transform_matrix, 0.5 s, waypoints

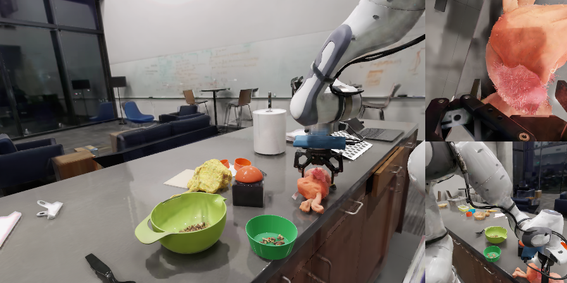R 365 -252 43, -1 -1 -100, 94 34 -2, 86. Camera 34 493 401, 73 -63 -26, -67 -74 -6
matrix: -0.339 0.941 -0.013 0.365 0.941 0.339 -0.011 -0.252 -0.006 -0.016 -1.000 0.043; gripper: 0.086

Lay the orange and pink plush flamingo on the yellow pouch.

matrix: -0.335 0.942 -0.005 0.367 0.942 0.335 0.003 -0.248 0.005 -0.004 -1.000 0.041; gripper: 0.021
